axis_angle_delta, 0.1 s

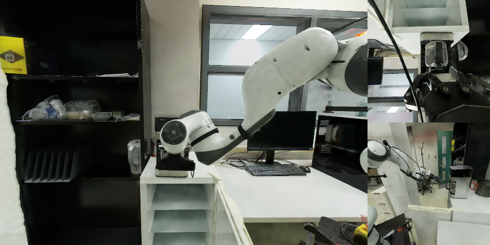R 711 221 211, 71 -55 -44, 62 78 2, 60. Camera 150 648 443, 75 -65 -14, -66 -76 1

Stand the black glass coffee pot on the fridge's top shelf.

position: 0.5 0.9 -0.5; rotation: -0.86 -0.10 0.50 2.0; gripper: 6.0
